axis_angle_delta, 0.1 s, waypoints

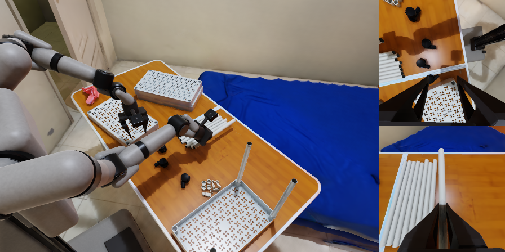R 604 9 61, 68 4 -73, 8 -100 2, 15. L 335 138 138, -7 -35 -94, -99 17 1, 58. Camera 134 -507 860, 40 56 -73, 82 -58 0

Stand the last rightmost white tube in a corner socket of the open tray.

right position: -2.7 -2.2 0.9; rotation: -0.56 0.07 0.83 14.3; gripper: 0.0
left position: 0.0 0.0 -0.1; rotation: -0.88 -0.47 0.00 0.3; gripper: 5.8
